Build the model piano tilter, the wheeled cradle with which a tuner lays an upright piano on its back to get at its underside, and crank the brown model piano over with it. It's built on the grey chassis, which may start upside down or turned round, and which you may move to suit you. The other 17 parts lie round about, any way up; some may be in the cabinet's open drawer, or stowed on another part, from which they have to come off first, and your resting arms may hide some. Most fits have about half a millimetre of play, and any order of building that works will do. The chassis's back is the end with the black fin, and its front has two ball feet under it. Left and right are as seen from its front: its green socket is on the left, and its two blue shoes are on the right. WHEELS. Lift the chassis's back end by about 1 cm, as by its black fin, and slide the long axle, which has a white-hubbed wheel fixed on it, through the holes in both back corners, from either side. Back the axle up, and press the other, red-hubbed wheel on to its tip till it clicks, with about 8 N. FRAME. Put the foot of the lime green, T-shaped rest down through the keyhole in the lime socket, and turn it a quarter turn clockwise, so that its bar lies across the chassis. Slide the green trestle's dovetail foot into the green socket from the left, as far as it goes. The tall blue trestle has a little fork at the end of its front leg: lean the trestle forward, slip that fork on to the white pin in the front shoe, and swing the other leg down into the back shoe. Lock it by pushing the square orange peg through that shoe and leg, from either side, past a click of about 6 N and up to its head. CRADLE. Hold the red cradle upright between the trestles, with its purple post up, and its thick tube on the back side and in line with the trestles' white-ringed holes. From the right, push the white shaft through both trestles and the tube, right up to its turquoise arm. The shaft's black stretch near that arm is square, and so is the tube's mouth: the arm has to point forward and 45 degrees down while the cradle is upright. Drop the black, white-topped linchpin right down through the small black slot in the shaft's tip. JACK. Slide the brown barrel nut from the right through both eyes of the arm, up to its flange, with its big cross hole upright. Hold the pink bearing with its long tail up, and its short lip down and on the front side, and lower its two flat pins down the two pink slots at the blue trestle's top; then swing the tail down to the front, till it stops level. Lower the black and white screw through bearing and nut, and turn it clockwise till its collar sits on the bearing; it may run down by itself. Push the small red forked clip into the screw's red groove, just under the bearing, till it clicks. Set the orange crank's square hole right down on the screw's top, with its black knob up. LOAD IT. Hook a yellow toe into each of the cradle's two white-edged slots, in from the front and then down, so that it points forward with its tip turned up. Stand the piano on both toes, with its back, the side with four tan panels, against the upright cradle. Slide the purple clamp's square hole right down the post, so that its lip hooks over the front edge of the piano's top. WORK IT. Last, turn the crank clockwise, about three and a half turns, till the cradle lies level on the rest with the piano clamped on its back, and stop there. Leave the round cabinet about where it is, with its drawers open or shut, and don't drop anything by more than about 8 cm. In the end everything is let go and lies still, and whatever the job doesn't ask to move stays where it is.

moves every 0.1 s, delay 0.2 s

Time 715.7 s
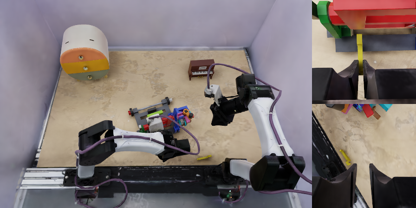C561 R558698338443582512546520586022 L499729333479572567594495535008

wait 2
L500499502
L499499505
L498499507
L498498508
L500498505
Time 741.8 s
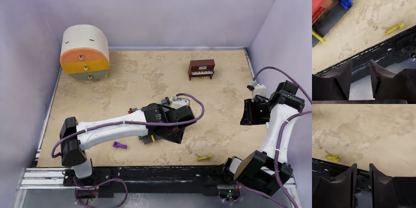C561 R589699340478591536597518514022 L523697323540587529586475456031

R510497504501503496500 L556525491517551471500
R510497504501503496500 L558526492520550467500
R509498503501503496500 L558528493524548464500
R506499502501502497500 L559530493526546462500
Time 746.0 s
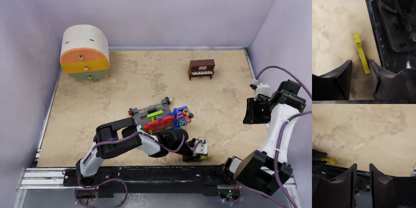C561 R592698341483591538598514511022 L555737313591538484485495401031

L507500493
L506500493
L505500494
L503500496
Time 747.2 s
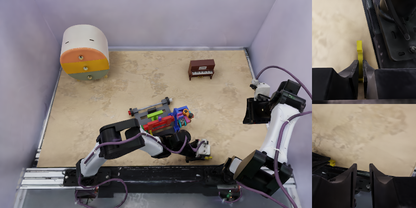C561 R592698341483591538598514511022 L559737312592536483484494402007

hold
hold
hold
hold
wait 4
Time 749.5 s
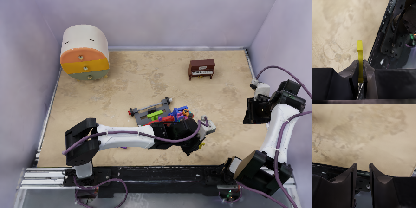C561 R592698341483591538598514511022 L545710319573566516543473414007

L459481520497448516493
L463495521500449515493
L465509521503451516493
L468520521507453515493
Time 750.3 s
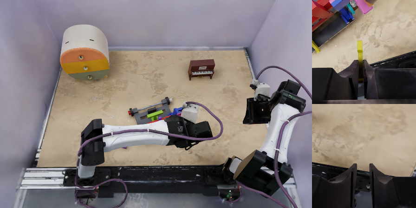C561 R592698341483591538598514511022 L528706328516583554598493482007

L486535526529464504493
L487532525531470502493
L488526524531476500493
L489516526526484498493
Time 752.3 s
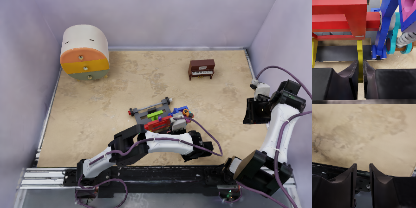C561 R592698341483591538598514511022 L519728343473552581594495534008

hold
hold
hold
hold
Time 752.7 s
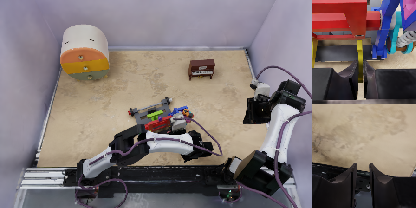C561 R592698341483591538598514511022 L518728343473552581594496534008

L499499501
L499499503500500500493
L499499505
L498499506
L498499507
L499499506
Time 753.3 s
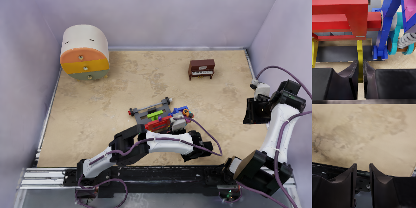C561 R592698341483591538598514511022 L518728343472552581594496535008

L499499504
L500498503
L500498502
L500497502
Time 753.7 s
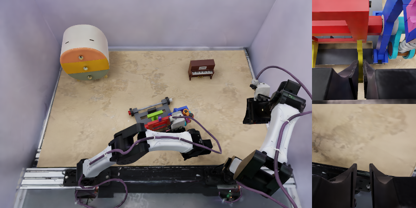C561 R592698341483591538598514511022 L517729345471552581593496535008

L500497502
L500497502
L501495502
L502494502
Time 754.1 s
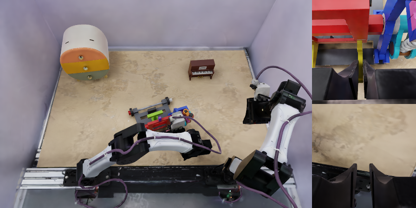C561 R592698341483591538598514511022 L517729345471552581594498535007

L502493501
L501493501
L501494500
L501496500
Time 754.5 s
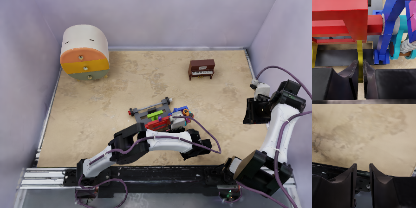C561 R592698341483591538598514511022 L517729345472552581594497534007

hold
hold
hold
L499501501
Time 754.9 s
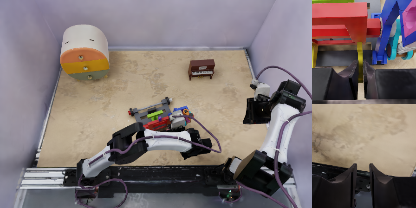C561 R592698341483591538598514511022 L518728345473552581594496534008

L499501502
L499501503
L498501503
L498502504
L498502504
L499500503
L499499502
hold
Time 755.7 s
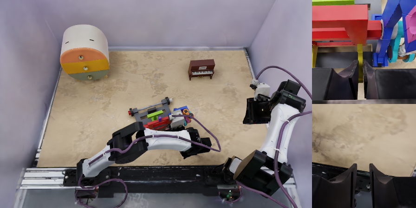C561 R592698341483591538598514511022 L517728346472552581594496534007

hold
L499499502
L499499503
L498499505
L498500506
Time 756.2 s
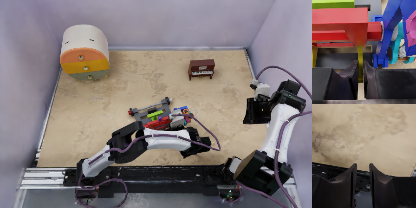C561 R592698341483591538598514511022 L517728347473552581594496534008

L498500506
L499500504
L500500503
hold
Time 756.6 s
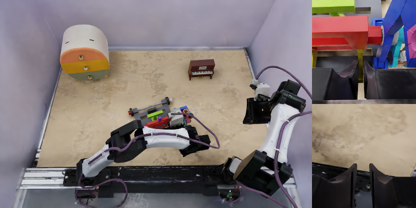C561 R592698341483591538598514511022 L516728348472552581594496534008

hold
hold
L500501501
L500503500
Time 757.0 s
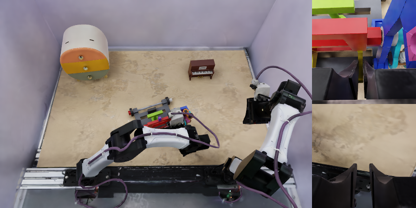C561 R592698341483591538598514511022 L516728348473552581594497534007

L500505500
L500506500
L500507500
L500508500
L500507500
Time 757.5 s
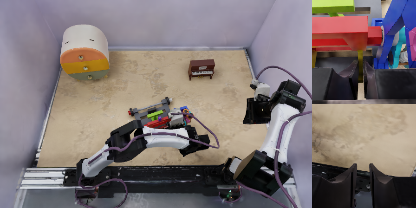C561 R592698341483591538598514511022 L516729348473552581594496534007

L500506500
L500505500
L500505500
L500505500
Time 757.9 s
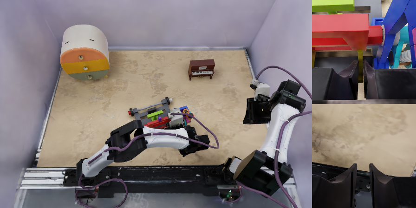C561 R592698341483591538598514511022 L516730348473552581594495534007

L500505500
L500505500
L500505500
L500505500
L500504500
L500504500
L500504500
L499504500
L499503500
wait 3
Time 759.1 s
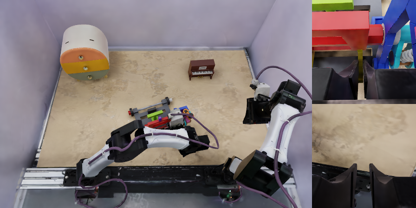C561 R592698341483591538598514511022 L517731348473552581594496534008

L499501500500500500514
L499500500499500500509
L499500500499500500508
hold
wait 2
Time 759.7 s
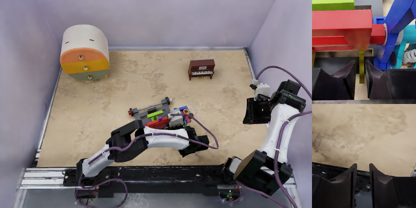C561 R592698341483591538598514511022 L516731349473551581594496534016

hold
R496500513502491500500 L504497492
R491499527503483500500 L506495485
R483499553507470500500 L509492475498501499500
R479495576512460499500 L511488464497502498500
R477492590518457498500 L508485455493506498500
R477491595521458499500 L501484450489509498500
R476494595522460499540 L491478444482517496519
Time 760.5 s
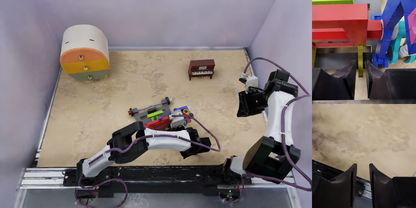C561 R587700353471590532592516536022 L518729345474552582594496533016

R475496595522461500540 L484468439477524493519
R473501594522463500540 L485462437474534492515
R471505592522464501526 L492463437473541492500
R471508590523466502522 L490478449476544502500
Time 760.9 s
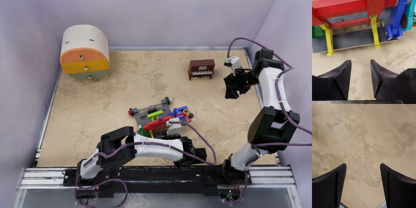C561 R581702379458585532571509570062 L512725331485563577598501519034

R470510588523467503512 L486492459480544511500
R472511581522471503500 L485501471484542517500
R473512574520473503500 L482504477487541520500
R476509557517478503500 L480503484488539520500
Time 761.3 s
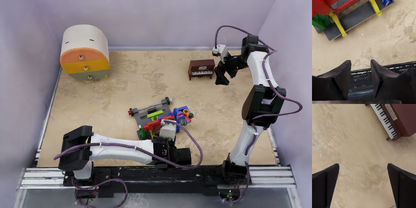C561 R575708406447579532547496588086 L507717320509577563598503483035

R479506544514481503500 L479501488489537519500
R482504526509486503500 L478501493489534519500
R485501518507489502500 L477502495490533519500
R487499509504492502500 L476503496490532519500
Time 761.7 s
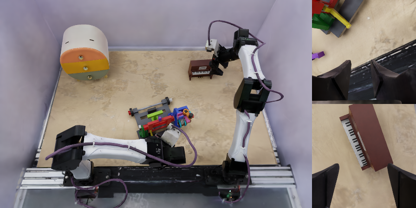C561 R571714427440573533528481594086 L499720316510586550582521447035

R489498504502494502500 L474504497489532519500
R490498501501495502500 L473504498488532520500
R491499499501496502500 L472504499487532520500
R491500499500497502500 L470506500486533521500
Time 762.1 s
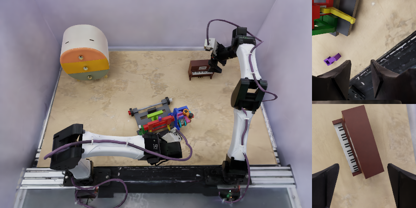C561 R570714429439572533524478594086 L493722318506590543562530428035

R491500499500497502500 L467508501484534522500
R492500499500497502500 L465509503482535522500
R495500500 L463511505479536523500
R498500501 L464512505477535521500
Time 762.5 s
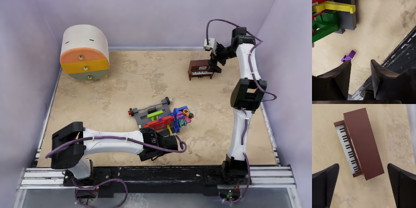C561 R569714429437571531523478595086 L484725321496594533532532411035

L465512505476533520500
R501499501 L471512502477529516500
R502499501 L475512499478524514500
R502499501 L482510496481519510500
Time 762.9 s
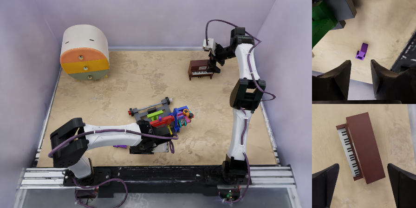C561 R568714429436571530521478595086 L473728326485597520501520402035

L486508493484514508500
L491505491487510505500
L494503489490506503500
L495502488492503502500
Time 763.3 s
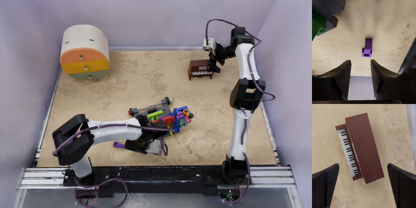C561 R568713429436570530521478595086 L468730328478597512483508402035

L496502487493501502500
L496502487493500501500
L496501487493500501500
L497501489494500501500
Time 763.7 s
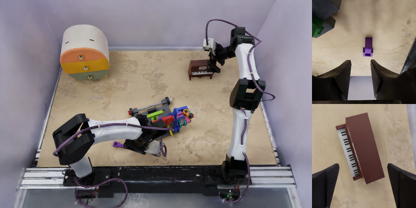C561 R568713429436571530521478595086 L467731328477597510479505402035

L498500492496500501500
L499500495
L500500498
hold
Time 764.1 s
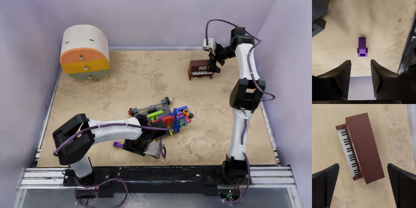C561 R568713429436571530521478595086 L466731326477597505479500402035

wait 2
R494507503 L499509501
R490512505 L498516501
R490513506 L498517501
R487517505499501500500 L502518503
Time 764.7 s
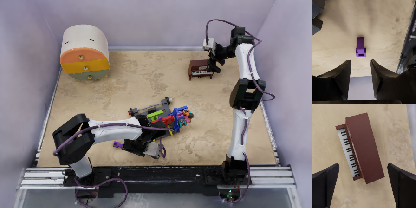C561 R568714430436570531521478595086 L465732325476597504479498402035

R486516505 L506515505502500496500
R488516505 L506515506502500496500
R490511506 L505514506501500497500
R492510506 L505512506501500497500
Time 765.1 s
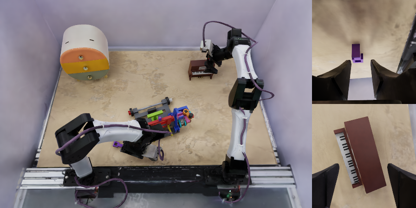C561 R565717431435570530521478595086 L464736324474597503479497402035

R493513504 L504511506501500497500
R493515503 L504511505501500497500
R492517502 L503511505501500497500
R494515502 L504509505501500497500
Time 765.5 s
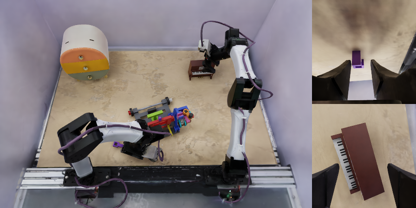C561 R563718432435569531521477595086 L464739324474597503478497402035

R496513502 L504506505501499497500
R498510501 L505504505501499497500
R499508501 L504503505501499497500
R500508500 L504503504
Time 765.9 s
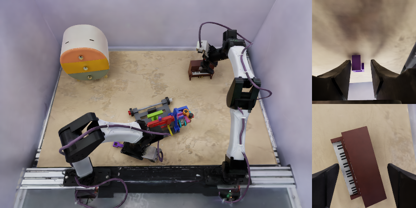C561 R561720433435569531521477595086 L464741324475597503478497402035

R500508500 L503502504
R499507500 L503502503
R499504500 L502501502
hold
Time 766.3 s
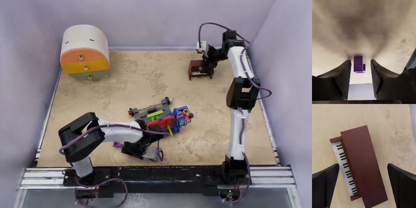C561 R561721433435570531522478595086 L464742325477597503479498402035

hold
hold
R501498500
R501498500
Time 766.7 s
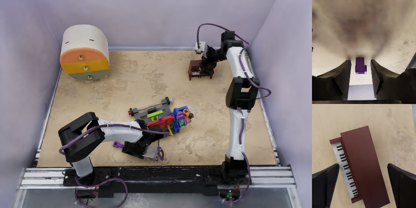C561 R560722433436571531522478595086 L465742326477597504479499402035

R501498500
R501498500
R501498500
R501498500
R501498500
R501498500
hold
R501498500
R500498500
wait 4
R500498501501500501460 L500500500500500501464
R500498501501500501460 L500500500500500501464
R499498501501500501460 L500500500500500500477
R499502498499500501460 L500500500501500500487
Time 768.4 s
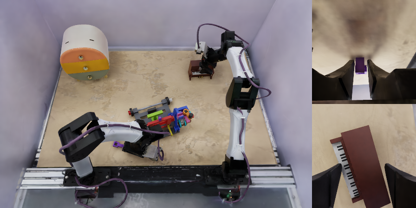C561 R561722433436570531522477595050 L465742325477597503479498402014

R499500497499500501460 L500500500500500500487
R499499497499500501460 L500500500500500500487
R498499496499500501460
R498498495
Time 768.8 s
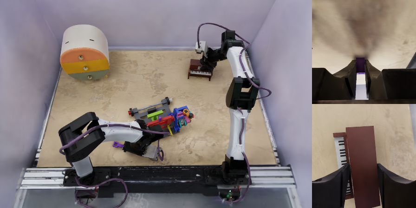C561 R561722433436570531522477595048 L465742325477597503479498402014

R499498495
R499498495
R499498495
R498498495
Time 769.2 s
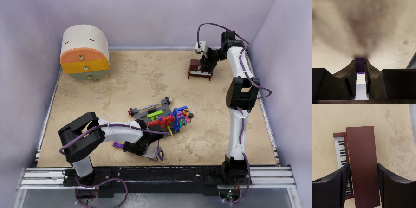C561 R561721433436570532522477595048 L465742325477597503479498402014

R498498495
R499498495
R499498496
R499498496
R498499497
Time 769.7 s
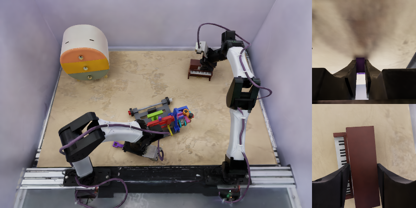C561 R561721433436570532522477595047 L465742325477597503479498402014

R499498497
R499498498
R499498499
R499499499
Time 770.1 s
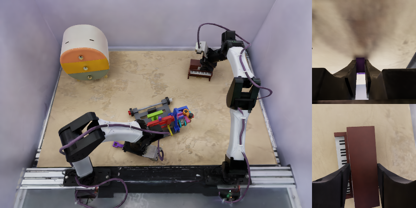C561 R561721433436570531522477595047 L465742325477597503479498402014

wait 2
R500495497 L500493500
R500491495 L500486500
R501487491 L500477500
R501482489 L502469501
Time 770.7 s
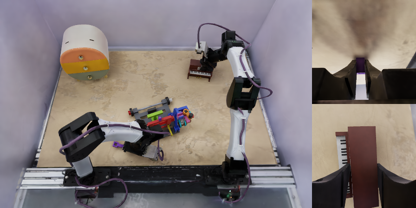C561 R560721432436570531522479595045 L464742325476597503479498402014

R501479488 L506465503502500497490
R501475490504500499490 L506465503502500497490
R502475499507500499490 L503474501
R502475506509500499490 L502483500
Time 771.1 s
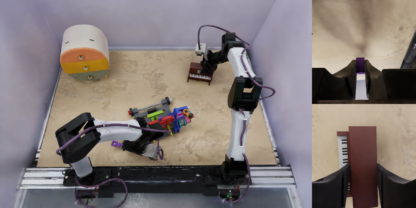C561 R560721425435572526522485596044 L464735325476597503479498402014

R502478510509500499490 L502488500
R502481511509500499490 L504490501502500497490
R502483511508500499490 L505491502502500497490
R502482511508500499490 L506491502502500496490
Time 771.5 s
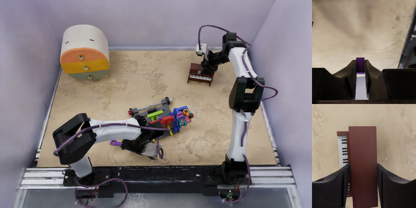C561 R560719423435572526522485596044 L463733325474597502479496402014

R502482511508500499490 L506491502502500497490
R502483511508500499490 L505494502502500497490
R502486509507500499490 L503497501
R502491507505500499490
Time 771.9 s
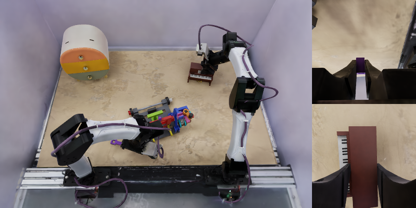C561 R560718424435571527522483596044 L464731325476597503479498402014

R502496504
R502501502
R502502501
R501503500
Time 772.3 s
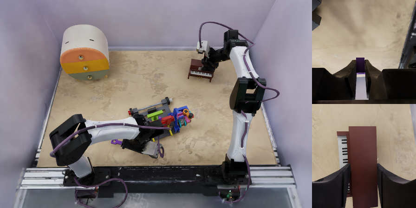C561 R560714426435570531522478595044 L465731326477597504479499402014

R501503500
R501504499
R501505499
R501504499
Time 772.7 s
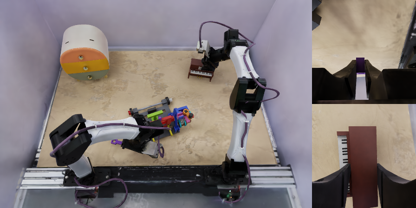C561 R560714426436570532522477595044 L465731326477597504479499402014

R501504499
R501504499
R501504499
R501504499
R501504499
R501504499
R501504499
R501496492 L499494500500499500490
R501489486 L499488500499497499490
R496469469 L499476498499489494490
R489447455 L499465497499481489490
R481426447501499499490 L499455495499472483490
R474416445503499499490 L496450494498466481490
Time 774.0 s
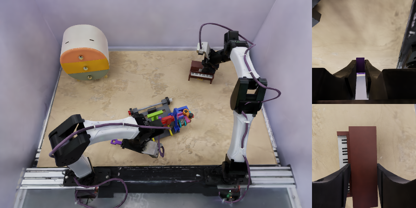C561 R560713422436571530522480595044 L465728325479598503482499402014

R468422444501498499490 L494454495498463480490
R464436440497497499490 L494459496499462480490
R464447437494497499490 L493466500501461480490
R467449438494498499490 L495470504503460480490
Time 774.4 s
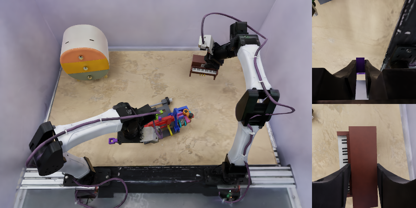C561 R554684406437569534519471594044 L465712326502600502517502402014

R467449435496498499490 L496474509506460479490
R465447431497497499490 L497477514509460479490
R463454425498495499490 L499481517510464480490
R462461423498494500490 L500486519510467481490
